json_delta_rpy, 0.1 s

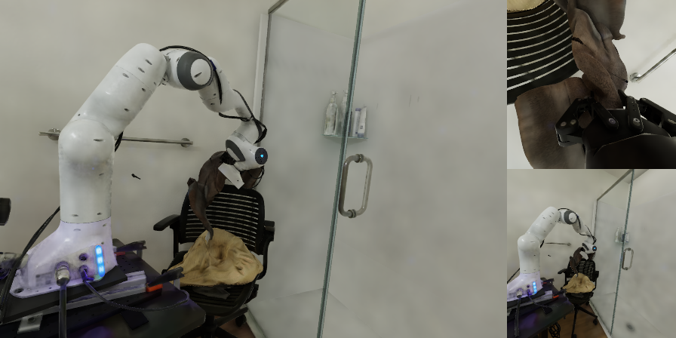R 686 254 358, 27 93 -25, -64 37 67, 58. Camera -196 -744 518, 73 67 -12, 68 -73 7

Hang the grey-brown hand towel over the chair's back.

{"arm": {"grip": 0.23}}
